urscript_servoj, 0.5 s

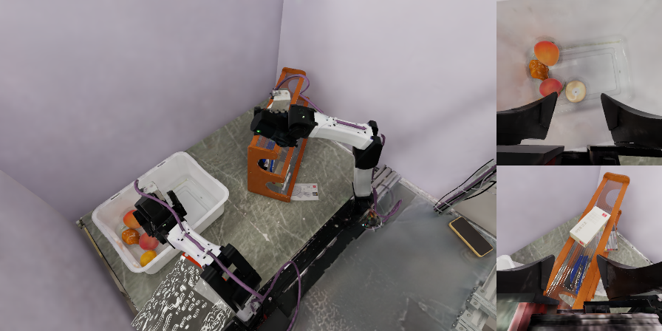R joints 43 107 121 -74 66 59, 381 -146 342, 77 -54 -35, -58 -81 -2, 91. L joints 6 94 69 -18 12 8, 439 327 150, 74 -13 -66, -12 -99 6, 91. Camera -76 389 1049, 43 -39 -81, -68 -74 0
servoj([0.7476, 1.8630, 2.1096, -1.2902, 1.1567, 1.0239]) # right
rq_move(0) # right
servoj([0.1134, 1.6489, 1.2037, -0.3139, 0.2100, 0.1346]) # left
rq_move(0) # left

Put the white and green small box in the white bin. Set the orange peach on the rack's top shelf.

servoj([0.6980, 2.0545, 2.3488, -1.5260, 1.3079, 1.1741]) # right
servoj([0.1316, 2.0425, 1.5362, -0.1965, -0.0453, 0.2212]) # left
